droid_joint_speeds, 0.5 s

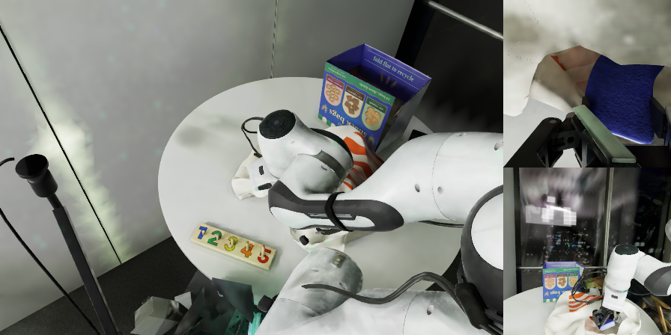R joints 84 -43 -66 -163 -75 126 -91, 352 122 85, 26 -16 -95, -21 -97 10, 57. Camera -213 -4 868, 60 28 -75, 44 -90 2

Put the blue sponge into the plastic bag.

[0.06, 0.24, -0.08, -0.01, -0.34, 0.12, 0.35, 0.78]
